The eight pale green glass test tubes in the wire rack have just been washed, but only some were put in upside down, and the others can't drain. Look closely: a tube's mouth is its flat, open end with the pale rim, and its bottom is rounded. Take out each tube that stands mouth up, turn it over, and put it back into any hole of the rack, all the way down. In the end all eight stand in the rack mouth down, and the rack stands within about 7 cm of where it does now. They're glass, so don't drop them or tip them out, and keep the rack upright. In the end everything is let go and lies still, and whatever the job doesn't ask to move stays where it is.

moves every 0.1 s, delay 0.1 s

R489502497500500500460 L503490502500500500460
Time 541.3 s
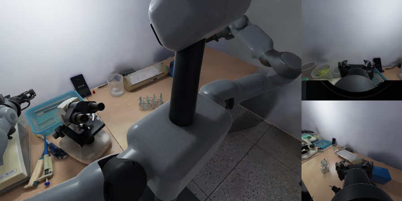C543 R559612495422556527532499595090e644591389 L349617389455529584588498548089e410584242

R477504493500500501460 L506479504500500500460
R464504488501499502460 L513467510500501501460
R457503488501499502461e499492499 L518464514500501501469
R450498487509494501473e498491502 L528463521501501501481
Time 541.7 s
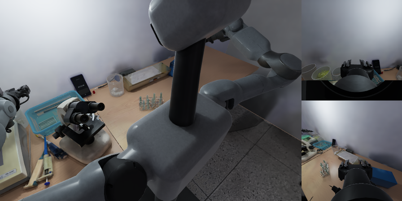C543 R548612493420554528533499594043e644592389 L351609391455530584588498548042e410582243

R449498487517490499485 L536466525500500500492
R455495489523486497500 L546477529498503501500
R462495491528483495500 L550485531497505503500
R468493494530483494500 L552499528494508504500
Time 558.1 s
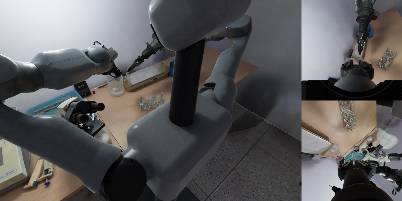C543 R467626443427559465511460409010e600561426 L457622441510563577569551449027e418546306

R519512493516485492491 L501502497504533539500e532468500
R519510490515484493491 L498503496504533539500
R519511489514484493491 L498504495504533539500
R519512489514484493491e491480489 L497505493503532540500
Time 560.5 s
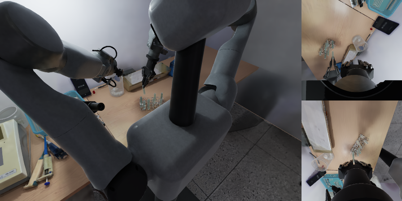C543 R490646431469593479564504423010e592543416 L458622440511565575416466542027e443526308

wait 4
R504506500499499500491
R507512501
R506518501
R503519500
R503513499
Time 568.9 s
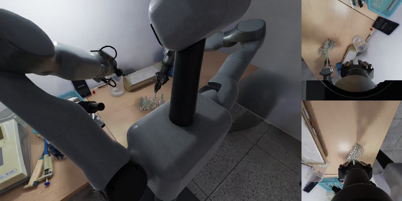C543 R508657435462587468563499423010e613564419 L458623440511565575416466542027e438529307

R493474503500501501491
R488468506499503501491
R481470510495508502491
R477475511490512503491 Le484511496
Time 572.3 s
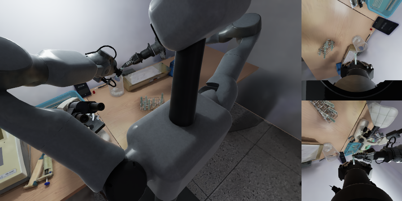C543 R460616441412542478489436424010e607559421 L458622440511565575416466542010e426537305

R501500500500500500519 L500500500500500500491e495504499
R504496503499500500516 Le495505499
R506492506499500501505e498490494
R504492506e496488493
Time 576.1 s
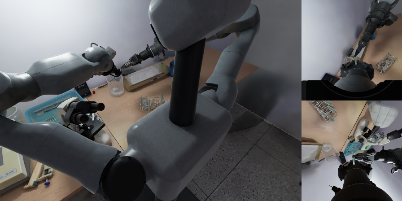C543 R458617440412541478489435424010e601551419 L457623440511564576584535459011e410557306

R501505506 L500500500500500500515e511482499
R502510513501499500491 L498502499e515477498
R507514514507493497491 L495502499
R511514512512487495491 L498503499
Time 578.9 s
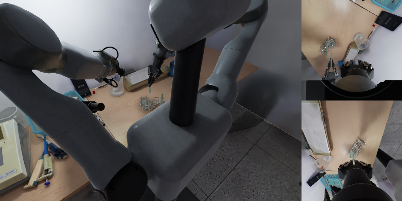C543 R499644432468592478564504423010e595537408 L462622441515563576417467544027e442527309

L488502497498497502500
L493502498
L496500499
L497500500
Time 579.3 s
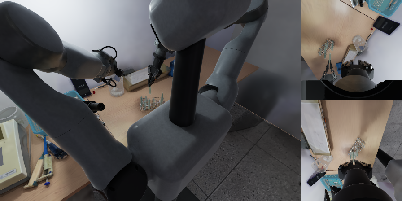C543 R499644432468592478564504423010e595537408 L459623440512564576416466542027e443526309

L498500500
hold
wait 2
R501506501499500499491
R502512501
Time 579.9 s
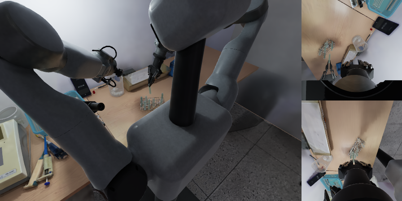C543 R499644432468592478564504423010e595537408 L458622440511565575416466542027e443526308

R503518501
R503519500
R502514499e502509510
R502511499e503510509
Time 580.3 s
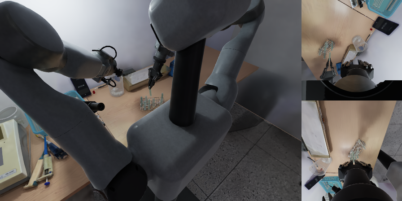C543 R500650433469592478564503423010e595539410 L458622440511565575416466542027e443526308

R500510499
R500508499
R500506498
R500506498
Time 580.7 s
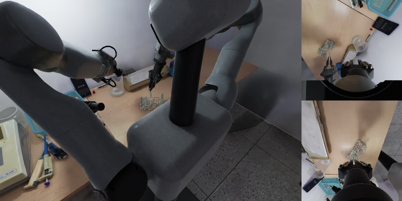C543 R500653433469592478563503423010e595541413 L458622440511565575416466542027e443526308

R500506498
R499505497e502506505
R498504496e503507505
R498503495
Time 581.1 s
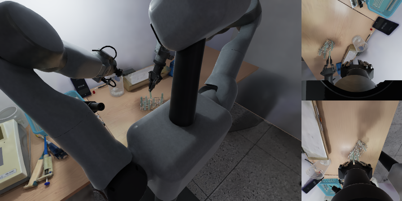C543 R500654433469592478564503423010e596543414 L458622440511565575416466542027e443526308

R500505496498499501491
R501507498497499502491
R502506499
R504506500
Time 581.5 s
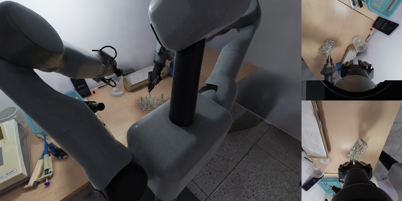C543 R499655432467591476564503424010e597545415 L458622440511565575416466542027e443526308

R501502499
hold
hold
R501505500497500501491
R502508501496500502491
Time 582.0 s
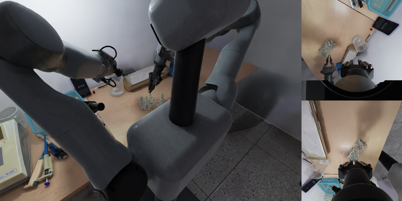C543 R499656432467591475564502424010e597546416 L458622440511565575416466542027e443526308

R503511502496501502491
R503511502496500502491
R502511502496500502491
R502511502497501501491e506515509
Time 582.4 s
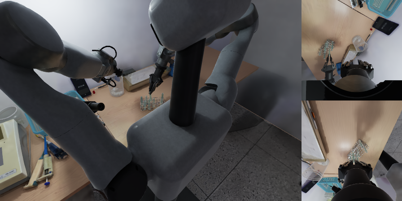C543 R500660433464588470564501424010e598549419 L458622440511565575416466542027e443526308

R502510501498501501491e507514507
R500504499
R499504500
R500506500499500501491
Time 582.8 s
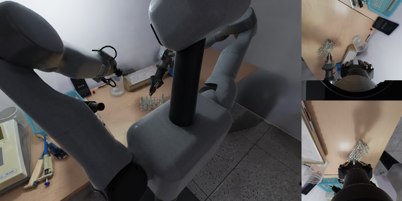C543 R501663433462587468564500423010e600554421 L458622440511565575416466542027e443526308

R500508500
R500507501
R501503501e503507503
R500501501e503506502
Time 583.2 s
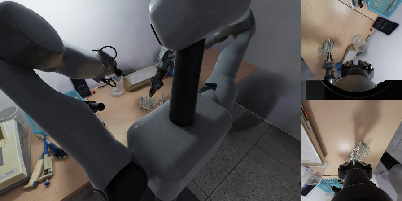C543 R501666433462587468564499423010e600555422 L458622440511565575416466542027e443526308

hold
hold
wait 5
R500499499499500500514
R500499499499500500513
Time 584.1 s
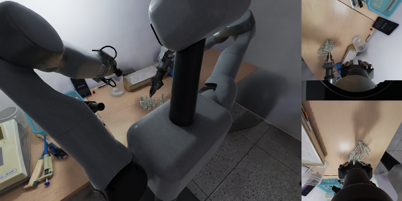C543 R501666433462586468564499423010e601556422 L458622440511565575416466542027e443526308

R500491500500500500511
R500483500
R504474502500498501500
R510471503501497500500
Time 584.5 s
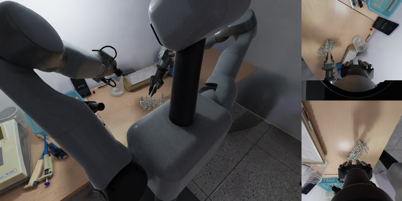C543 R501661433462586466564498423022e602556421 L458622440511565575416466542027e443526308

R523479507501493500500
R535489508501489500500e520510493
R534499509501490500500e520516497
R528502506500491501500
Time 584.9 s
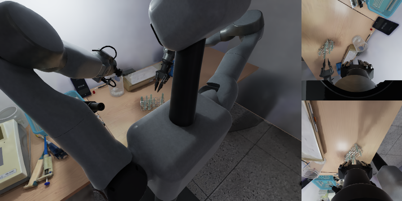C543 R512655435467587463574499432022e607556418 L458622440511565575416466542027e443526308

R520507503500493501500
R513510503500494501500
R507506500499497500500
R502503500
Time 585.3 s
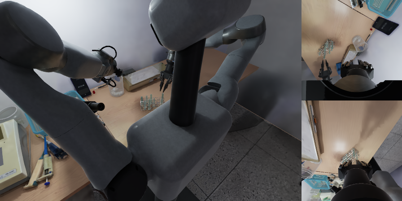C543 R519657436470587460580500440022e611560418 L458622440511565575416466542027e443526308

hold
hold
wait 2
R502506500
R503513500
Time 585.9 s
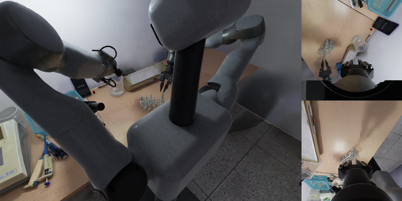C543 R520658436470587460580500440022e611561419 L458622440511565575416466542027e443526308

R502516499
R502515498
R501512498
R501510498
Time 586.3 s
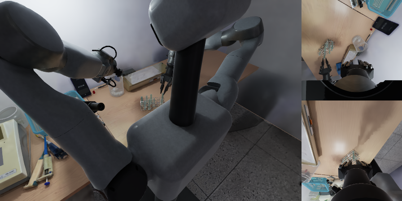C543 R520663437470587460580500440022e611562420 L458622440511565575416466542027e443526308

R501506498500499500479e504509502
R500503499500499500479e505510501
R498501498500500501487
R500501499500500501491
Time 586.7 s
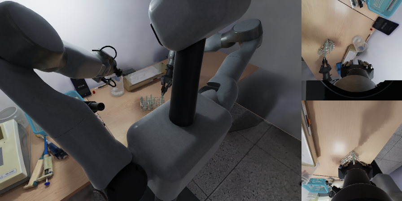C543 R520665436471587460580500441010e611565421 L458622440511565575416466542027e443526308

R500500499500500500491
R500500499500500500491
hold
R500496500
R500491500
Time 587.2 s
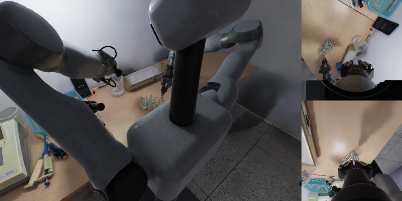C543 R520665436470587460580500441010e612565421 L458622440511565575416466542027e443526308

R500485500 Le481510496
R500482501 Le476513495
R500480502
R500480502
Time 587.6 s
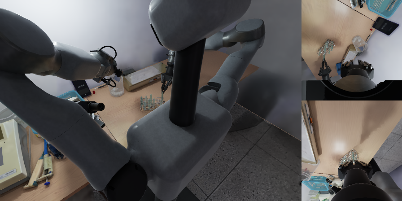C543 R520660435471586459580500441010e613564419 L458623440512565575416466542027e438529307

R500480502 Le483510496
R500480502 Le478513495
R493475504
R487471506500501500491e485479497
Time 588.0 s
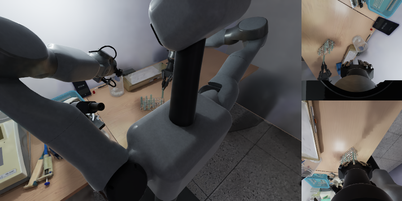C543 R520652435470586459580499440010e613561418 L458623440512565575416466542027e435531307

R481474508495507501491e482480500
R478479510492513501491 Le484511497
R477485510490515501491 Le484511497
R475486509490514501491
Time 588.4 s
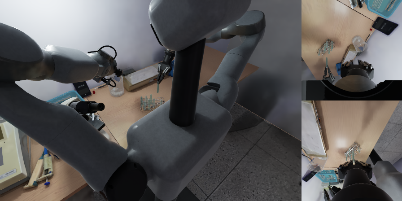C543 R512642438463582456572495431010e607556418 L458623440511565575416466542027e432532306

R474488509490514501491e485495506
R473488509490514502491
R474490509490514501491 Le489508498
R474490509490514501491 Le488509498
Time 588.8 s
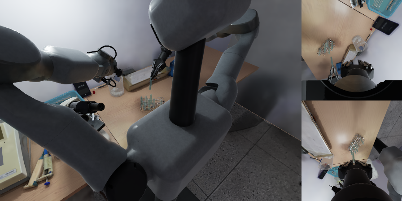C543 R500636441451573452556485419010e603555421 L458622440511565575416466542027e431533306

R474490508490514502491
R473491507490514502491
R473491506490514502491
R474491506490514502491
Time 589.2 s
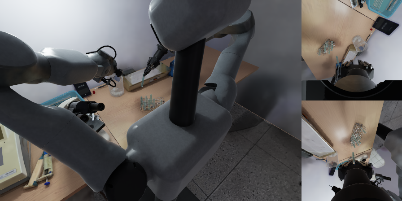C543 R489632444439564454538473412010e600557423 L458622440511565575416466542027e429535305

R474491505490514502491
R475491503490514502491 Le492506499
R475491502489514502491 Le492507499
R475490501489514503491
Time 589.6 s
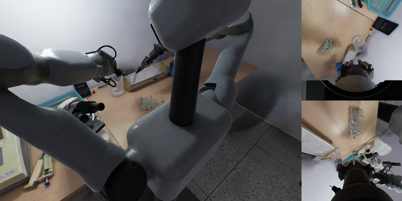C543 R478628446428556459519460410010e600558424 L458622440511565575416466542027e427536305

R476491500489514502491
R477490499489513502491e501498498
R478488498490513503491e501495496
R480489497490514502491
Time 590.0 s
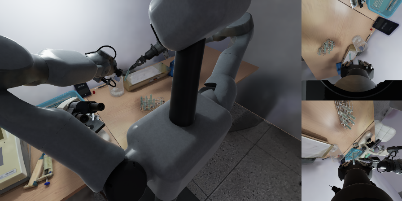C543 R467624447418547468502446416010e601559424 L458622440511565575416466542027e427537305

R483487490491512501491
R485484486493510501491
R491484484496505501491 Le495505499
R497485483 Le494505499
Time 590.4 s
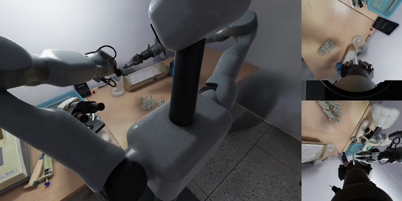C543 R460619444412542477489436424010e603557422 L458622440511565575416466542027e426537305

R499491491
R500496496e498493496
Re497494497
hold
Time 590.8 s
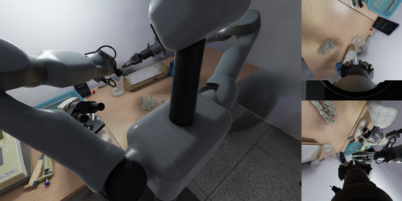C543 R460616441412542477489435425010e604556420 L458623440511565575416466542027e425538305

R499498500
R499498499
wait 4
R501500499 L500500500500500500494
R503501499 L500500500500500500495
R502501500 L500500500500500500474
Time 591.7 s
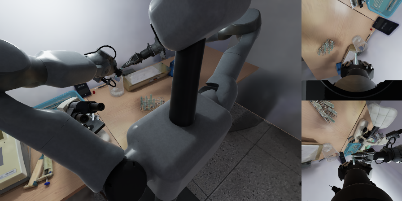C543 R460616441412542477489436424010e604555419 L458622440511565575416466542025e425538305

L500500500500500500477
L500500500500500500488
Re496493497 L500500500500500500491
R501500500500500500519e495492497 L500500500500500500491
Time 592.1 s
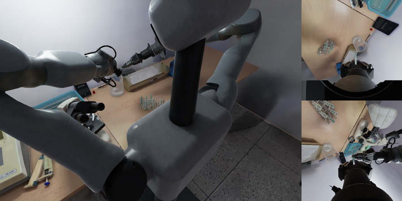C543 R460616440412542477489435424010e604555419 L458622440511565575416466542010e425538305

R501501500501500500519 L500500500500500500491
R504497503500500500516
R506493506500500500505
R504492507
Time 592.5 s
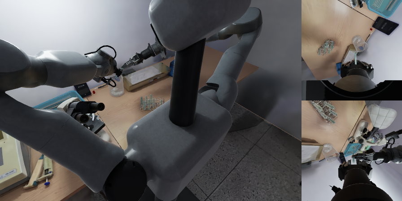C543 R461616441412542476489436424027e604553418 L458622440511565575416466542010e424539305

R502496503 L500500500498486483491
R500500501e495493497 L500500500495471466491e482518499
Re494492498 L502502499494468461491
L505501499495469462491
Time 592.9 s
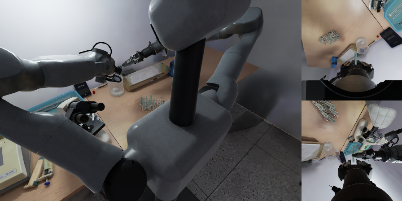C543 R462614442412542477490436424028e604553418 L457622440511565576401498516010e420543305

R499501501 L503500500495468462491
L503500500494468461491
L502499500495468461491
R499501500 L501498502495467462491
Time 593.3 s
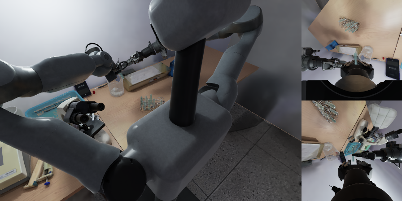C543 R461614442412542477490436424028e603552417 L457623440511564576422552467010e415550305

L501499501494468462491e491515504
R499501499 L501498501495468461491e490518503
R498500499 L499497502495467461491
L500499502495467461491
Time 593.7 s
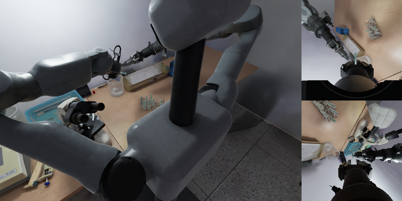C543 R461614442412542477489436424028e603551417 L457623440511565576487576437010e410558306

L500498502495467461491
R498500499 L501499501495467461491e492519503
R497502498 L501498502495467461491e502496499
R497503498 L498498501494466461491
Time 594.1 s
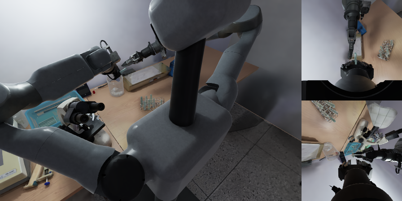C543 R461615442412542477490436424028e602551418 L458623440512564576559557443010e405567308

R497505496499500500495 L496500501496478476491
R496505496500500500495 L496501500498490491491e508482498
R497505496e495497501 Le511475497
R498502497500500500476 L498498500
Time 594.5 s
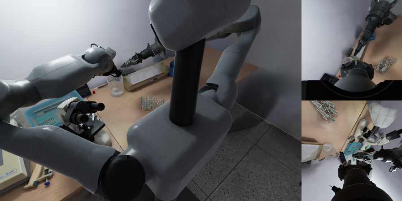C543 R459616441412542477489436424024e602551418 L458623440511564576585534459010e407564307

R499502498500500499477
R500502499500500500487 Le507487500
R500501500500500500491 Le507487500
R500501500499500500491
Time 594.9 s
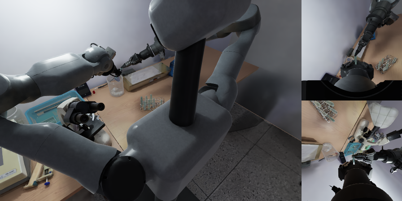C543 R459616440412542477489436424010e601550418 L457623440510564576584535459010e409559306

R500501500499500500491
hold
hold
hold
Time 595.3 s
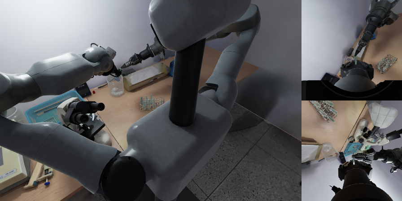C543 R459617440412542477489436424010e601550418 L457623440510564576584535459010e410558306

hold
hold
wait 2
L501500501500501500518
L501500501500501500518
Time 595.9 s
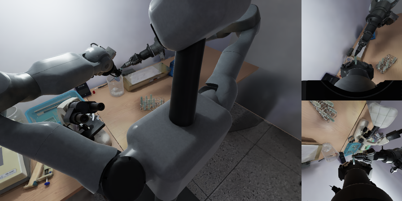C543 R459617440412541477490435424010e601551418 L457623440510564576584535459011e410557306

R501505506 L500500500500500500515e511482499
R502509511 L497501500e515477498
R506511512505492499491 L495502499
R510511510510485498491 L498503499
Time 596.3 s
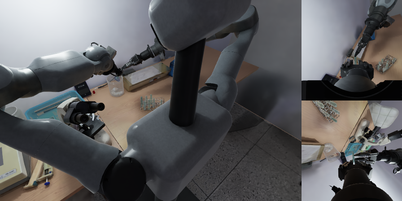C543 R460619443413542475491437423010e599551420 L458622440511564576584535459028e413552306

R513509510511484497491 Le515479499
R516508505511483497491 Le519474499
R519507502512483498491 L497499500
R521507501512483498491
